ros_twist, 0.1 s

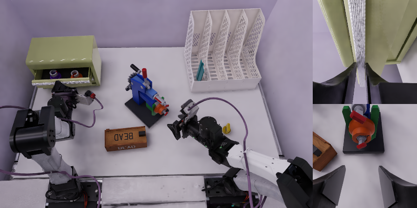R 245 -93 116, 72 64 -28, 66 -75 -1, 60. L 425 393 135, 99 9 -8, -8 -1 -100, 15. Camera -165 16 952, 51 -4 -86, -4 -100 2

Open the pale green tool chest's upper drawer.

right_twist: {linear: {x: 0.000, y: 0.000, z: 0.000}, angular: {x: 0.00, y: 0.00, z: 0.00}}
right_gripper: {position: 0.061}
left_twist: {linear: {x: -0.072, y: -0.004, z: 0.002}, angular: {x: 0.00, y: 0.00, z: 0.00}}
left_gripper: {position: 0.000}
